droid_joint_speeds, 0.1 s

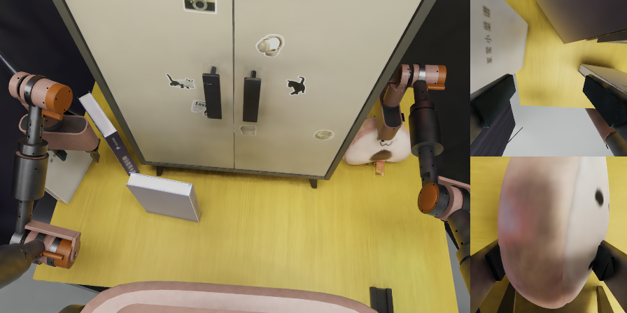R joints 157 -87 -76 -18 -20 79 82, 667 -402 111, 7 -14 -99, -100 -5 -6, 64. L joints -115 -85 102 -110 -12 133 -18, 450 425 255, -1 1 -100, 1 -100 -1, 78. Camera 60 1 1103, 44 3 -90, 7 -100 0

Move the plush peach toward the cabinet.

[-0.51, -0.13, -0.01, -1.30, 0.05, 0.74, -0.23, 0.69, 0.00, 0.00, 0.00, 0.00, 0.00, 0.00, 0.00, 0.00]
